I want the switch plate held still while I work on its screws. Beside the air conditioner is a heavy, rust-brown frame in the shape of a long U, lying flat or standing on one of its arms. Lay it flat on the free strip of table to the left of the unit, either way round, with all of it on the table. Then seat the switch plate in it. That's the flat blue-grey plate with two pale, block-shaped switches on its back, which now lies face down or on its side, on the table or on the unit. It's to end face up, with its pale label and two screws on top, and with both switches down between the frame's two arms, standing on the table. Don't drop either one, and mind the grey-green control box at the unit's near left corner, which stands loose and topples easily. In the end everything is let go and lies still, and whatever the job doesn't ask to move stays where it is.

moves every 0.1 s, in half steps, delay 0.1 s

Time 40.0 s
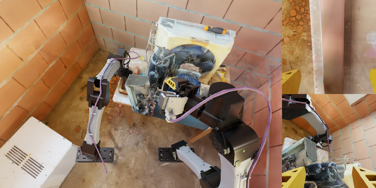C561 R518609312431531566519421558052 L470721403509597522598495479078

L510316498522520477500
L517302494528528467500
L527306484530536459500
L529314481531538454500
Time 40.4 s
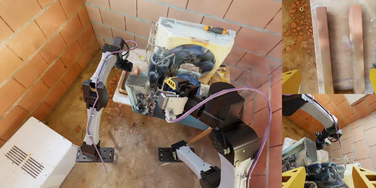C561 R518609312431531566519421558052 L473697403519593532595491471078

L540326469531542456500
L551332454531548456500
L567340430531554463500
L575344412532560467500
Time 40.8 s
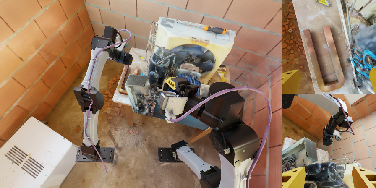C561 R518609312431531566519421558052 L477672398541582539586479453078

L582360390529566473500
L589374374528570478500
L602398359525576482500
L603418351523578485500
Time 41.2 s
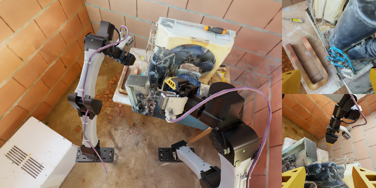C561 R518609312431531566519421558052 L487652383559573535568479429078

L602442347522580487500
L600462347518582488500
L607480354518586488500
L611492359517588486500
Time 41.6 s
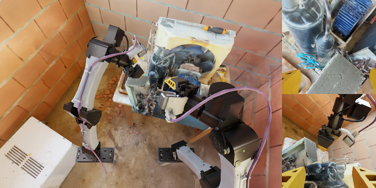C561 R518609312431531566519421558052 L504643356571569514531487406078

L610512374514584487500
L604522387511578485500
L586522414509564484500
L570520436507554484500
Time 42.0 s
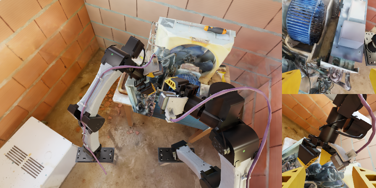C561 R518609312431531566519421558052 L519648336571569487493489401078

L548504467506534482500
L534496488504522483500
L525498501501514485500
L523496503501510485500
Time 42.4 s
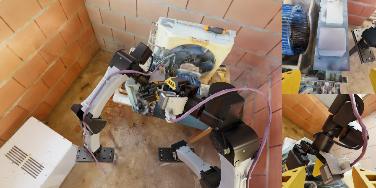C561 R518609312431531566519421558052 L522649332571568481482492402078

L523496503499510486500
L523496503499508486500
L519496502499508488500
L515500503498506492500
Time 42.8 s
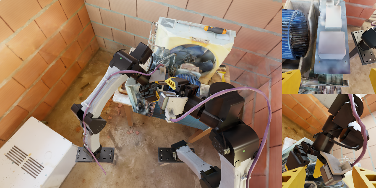C561 R518609312431531566519421558052 L524648332573565480479494402078

L509504504
L505506505
L503506505
hold
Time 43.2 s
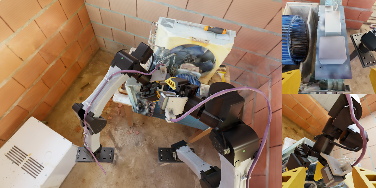C561 R518609312431531566519421558052 L525649332574563478476494403078

hold
L498496500
L498496500
L498496500
L498496500
hold
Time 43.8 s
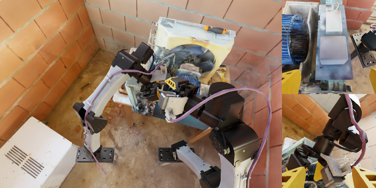C561 R518609312431531566519421558052 L526648332574563478476494403078

hold
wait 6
L511518495
L527534490
L538548486501498504500
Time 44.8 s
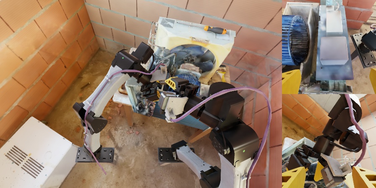C561 R518609312431531566519421558052 L527652332573564476476492403078

L546538484506498501500
L542516487511496495500
L535502492512496491500
L528496496512494491500
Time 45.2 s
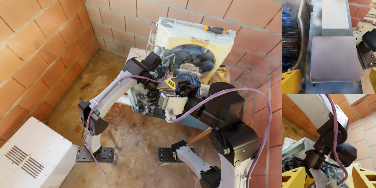C561 R518609312431531566519421558052 L534661329571566474475489404078

L524494499510494492500
L516488499511496494500
L508482498509496494500
L502480500509496494500
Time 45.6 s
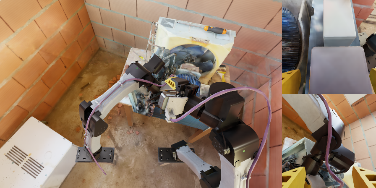C561 R518609312431531566519421558052 L536663329572565475476490403078

L500482498507496496500
L499484496507498496500
L499484496507498496500
L499484494505498497500
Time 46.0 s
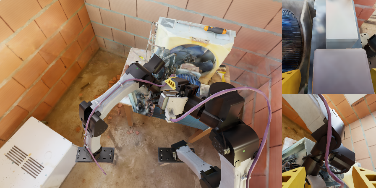C561 R518609312431531566519421558052 L537662329573565477476492403078

L499488496
L500496500
hold
L500506502
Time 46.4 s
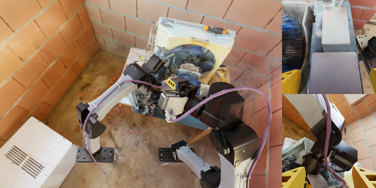C561 R518609312431531566519421558052 L536660329574564479477495403078

L500504500
L500504500
L500504500
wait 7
L500502500500500500460
L500502500500500500460
L500502500500500500460
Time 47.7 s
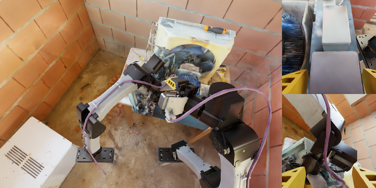C561 R518609312431531566519421558052 L536660329574564479477495403045

L500500500500500500460
L500500500500500500460
L500500500500500500460
hold
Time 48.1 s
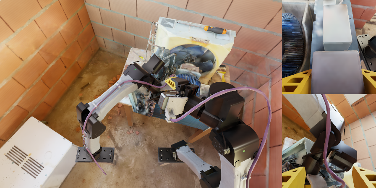C561 R518609312431531566519421558052 L536660329574564479477495403045

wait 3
R500500500500500500514 L508482507505500495490
R500500500500500500514 L516462515508500490490
R500500500500500500508 L521438520512500487490
L525414521513502485490
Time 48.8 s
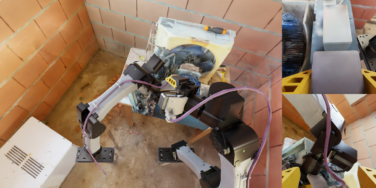C561 R518609312431531566519421558065 L537659330574565481478497403045

L497394525517502482490
L467388526519502482490
L421400532526500480490
L389412543536498478490
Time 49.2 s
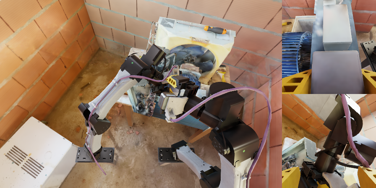C561 R518609312431531566519421558065 L536643334579560488479509403045

R502502502498498502500 L365426540550500477490
R502502502497496503500 L357410521568506473490
R502508510491490506500 L375402507580512470490
R497516513489480506500 L395402507585516469490
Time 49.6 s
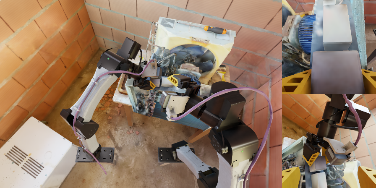C561 R519608313433530567522421558065 L515642342579561503486522404045

R494534540482466510500 L424416508578516473490
R490550559479452515500 L444430514567514477490
R491560570478446519500 L474440512551514481490
R493564571478444523500 L495446505537514482490
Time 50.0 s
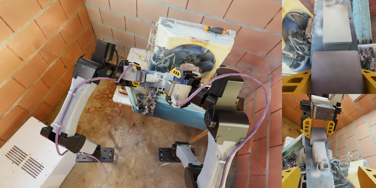C561 R522613323428534561521428566065 L500636343583553518487549414045

R494552548485454524500 L506448499529514483490
R494536530493462524500 L505448495525512484490
R492516500498474519500 L505448493521510485490
R490498482501482514500 L503448493521510485490
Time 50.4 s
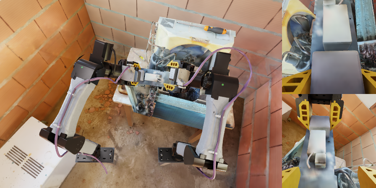C561 R523623337415533541512437576065 L500635344584551519486555418045

R491496479499488513500 L502454491517508486490
R494498483496492511500 L501462494514506489490
R495498487496494511500 L501476496509504494490
R497498488494494511500 L500490500
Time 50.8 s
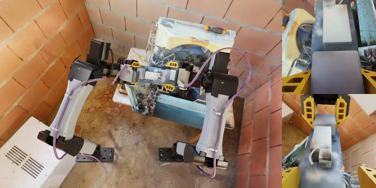C561 R522623336413531539511435575065 L500630343588544519486562423045

R498500490494496510500 L499498504
R498504492493498506500 L499500506
R497504497495498503500 L499502504
R500504500 L501506504
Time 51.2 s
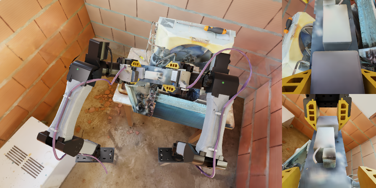C561 R522622334412529537512437576065 L500628343588543520486563424045

L501508506
R501502504 L501508504
L501508504
L501508504
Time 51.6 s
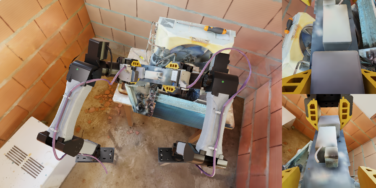C561 R522623334411528536512438577065 L500628343588543520486564424045

L501508504
L501508504
L501508504
L498506502
L498504500
hold
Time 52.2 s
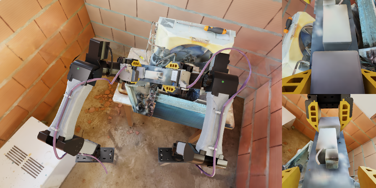C561 R522623334411528536512438577065 L500629343588543519486563424045

hold
R480504504502502500500
R461510509
R445512512504504499500
R445500518512508497500
R457492528514512499500
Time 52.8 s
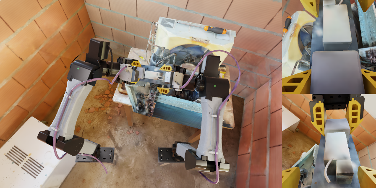C561 R514627334410529532509441580065 L500629343588544519486562423045

R467490536512514499500
R476490538510512500500
R479490533510512500500
R489490523510510500500
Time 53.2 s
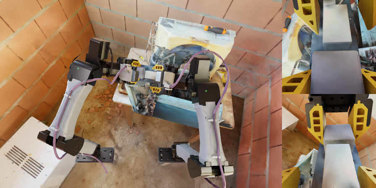C561 R509628337411529534510440579065 L500629343588544519486562423045

R494490518510510498500
R501488512510508498500
R500490510510506498500
R500488508510506500500
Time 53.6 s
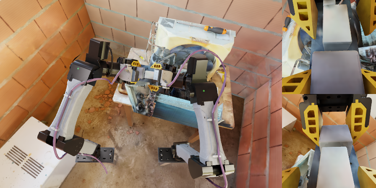C561 R508628338411529535511440579065 L499630343587544520486562423045

R500488508510506500500
R499490506508504500500
R500492502506504499500
R500494498
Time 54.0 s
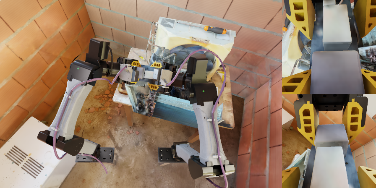C561 R508628339412529538513438577065 L499630343587544520486562423045

R499496496
R499498496
hold
hold
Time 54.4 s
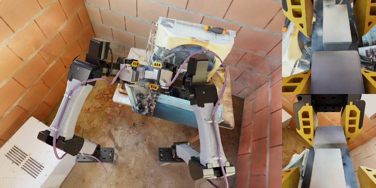C561 R508627339412528539513436576065 L499630343587544520486562423045

hold
R500502500498498500460
R500502500498498500460
R500502500498498500460
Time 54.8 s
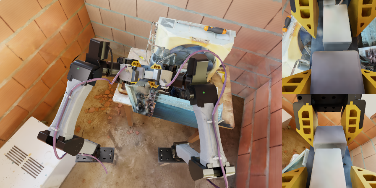C561 R508627339412528539513436576040 L500629343588544520486562423045

R500500502500500500468
R500500502500500500468
R500500502500500500468
hold
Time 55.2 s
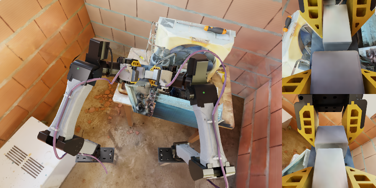C561 R508627339412528539513437576032 L500629343588544520486562423045

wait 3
L502500500498500500540
L502500500498500500540
L500502500498500500540
L499514504497496503511
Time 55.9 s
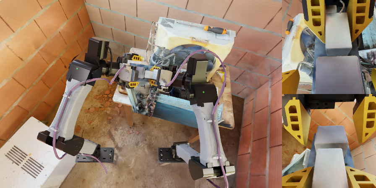C561 R508628339413529539513437577032 L500627343589542519486564424087

R501496496 L497518507495496505506
R501496496 L497518507495496505500
R499496496 L497518507495496505500
R499496496 L497518507495496505500
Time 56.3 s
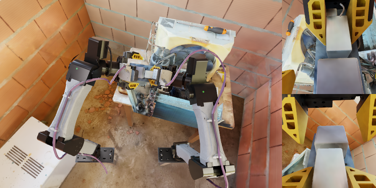C561 R508628339413529539513437577032 L500627343589542519486564424092

R499496496 L497518507495496505500
R501496496 L473502498497496503500
R499496496 L447486491
R496496501480504511490 L427472485498496502500
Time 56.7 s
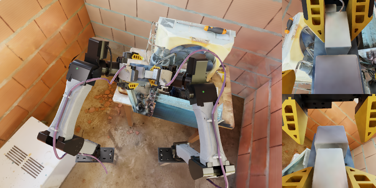C561 R508628339413529539513437577032 L497629344587544521488562422092

R493496506457510520490 L424454471
R490496512427518532490 L452462469502504500500
R487496517407522541490 L476482473498506500500
R484494520395524545490 L491496479496504501500
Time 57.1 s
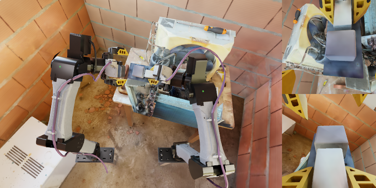C561 R508628341413529539523455586032 L487622344586544527491564424092

R479488517389526547490 L493494487500502500500
R478482511388526549490 L490488494502498500500
R475480509386526549490 L489484494504496499500
R478480511386526549490 L487482495506494501500
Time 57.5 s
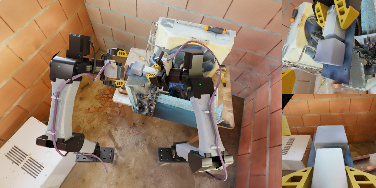C561 R506630345412531537543517589032 L486623343585545527491562422092

R476480511384524548490 L485482497506492501500
R476480511384524548490 L485480497506490501500
R474480512383524546490 L483476496506490501500
R473482510383524546490 L483474496508488500500
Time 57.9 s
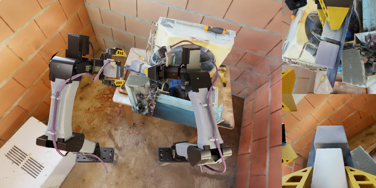C561 R504630348411531534546563562032 L484624344584546529493562422092

R473480510385524544490 L483470496511488502500
R476480511385526544490 L483470496511488502500
R476478513384526542490 L483468496513488501500
R476478511384524542490 L480466494512488499500
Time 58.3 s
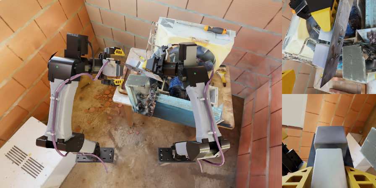C561 R502630351410532531534594503032 L483624346581548533495561421092

R474476514384524542490 L480464494514488499500
R476478511390522538490 L483464496514488499500
R475478509397520535490 L485464495515490501500
R479478507414514529490 L487466495515492501500
